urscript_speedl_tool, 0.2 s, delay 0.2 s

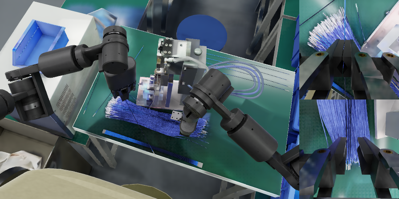R 130 878 315, 9 97 23, 30 -25 92, 16. L -91 868 416, -2 100 0, 90 2 44, 1. Camera 938, 0 91 42, 100 0 0

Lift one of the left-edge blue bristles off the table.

speedl(in_tool([0.000, 0.000, 0.000, 0.00, 0.00, 0.00]), a=5) # right
rq_move(195) # right
speedl(in_tool([-0.090, -0.030, -0.023, -0.03, -0.03, -0.49]), a=5) # left
rq_move(255) # left
